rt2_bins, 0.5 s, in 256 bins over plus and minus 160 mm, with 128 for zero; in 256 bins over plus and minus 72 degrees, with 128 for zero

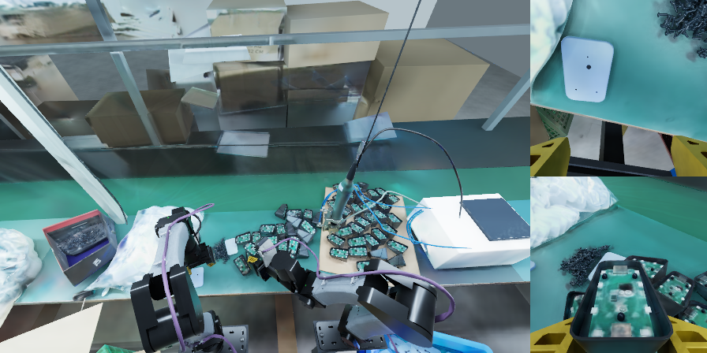R 232 70 100, 67 64 -38, 68 -73 -3, 38. L 200 264 92, -9 -7 -99, 32 -95 3, 60. Camera -100 35 852, 68 -1 -73, -4 -100 -2

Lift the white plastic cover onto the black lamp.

0 128 128 128 128 128 128 186 124 139 109 128 126 124 91
